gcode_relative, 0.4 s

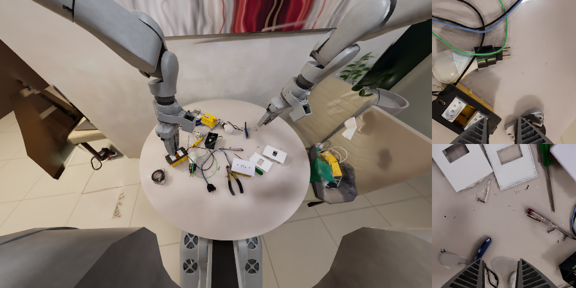R 518 -214 210, 25 22 -94, -46 88 8, 33. L 368 217 182, -9 14 -99, -97 20 12, 27. Base. Head 0 51. Camera 46 25 625, 63 0 -78, 0 -100 -1

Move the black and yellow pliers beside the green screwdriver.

T1 G91 G1 X0.0 Y0.0 Z0.0 A0.0 B0.0 C0.0 S34.7
T2 G91 G1 X10.8 Y-36.5 Z30.7 A-3.3 B1.0 C-9.2 S29.2
